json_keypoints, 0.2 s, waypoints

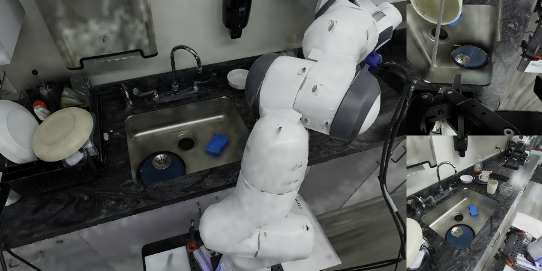R 401 -310 270, 7 60 -80, -100 3 -6, 86. Camera -179 170 868, 62 -17 -76, -26 -97 0
{"arm": {"points": [392.7, -381.3, 365.5, 453.7, -311.3, 272.8, 348.0, -307.8, 266.5]}}

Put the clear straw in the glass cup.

{"arm": {"points": [389.2, -383.6, 372.8, 447.0, -314.1, 277.2, 339.2, -310.5, 275.6]}}
